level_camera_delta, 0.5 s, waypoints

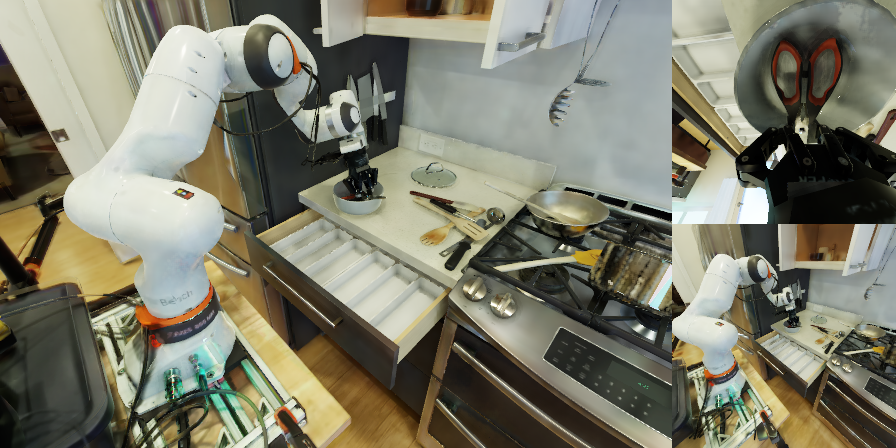R 86 574 960, 22 93 -30, 79 0 61, 35. Camera 627, -2 58 82, 100 3 0

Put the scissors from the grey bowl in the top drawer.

R496452497527500521465
